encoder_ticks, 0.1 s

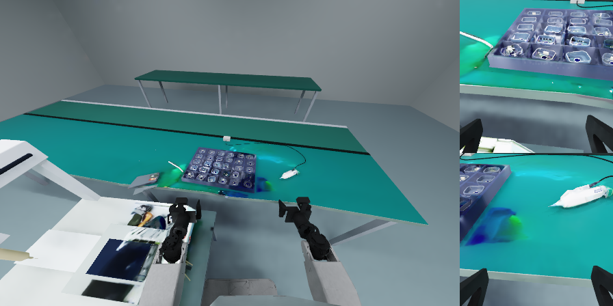R joints 31 -3 -3 126 -5 -27 1, 445 -237 84, 93 2 -37, 1 -100 -4, 89. L joints -31 4 4 -127 3 26 0, 443 257 90, 93 2 -36, 1 -100 -3, 89. Torso joints -310. Base. Camera 158 59 706, 72 0 -70, 0 -100 0
2398,2019,2019,3479,1990,1741,2061,89,1690,2095,2089,608,2085,2346,2051,89,-310,0,0,2048

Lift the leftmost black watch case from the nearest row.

2398,2019,2019,3479,1990,1741,2061,89,1690,2095,2089,608,2085,2346,2051,89,-310,9,3,2043
